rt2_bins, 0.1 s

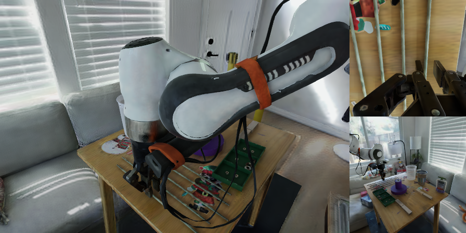R 591 246 25, -2 -1 -100, 25 97 -1, 23. Camera 380 534 424, 41 -77 -48, -88 -48 2

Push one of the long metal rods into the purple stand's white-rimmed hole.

0 128 128 126 128 128 128 187
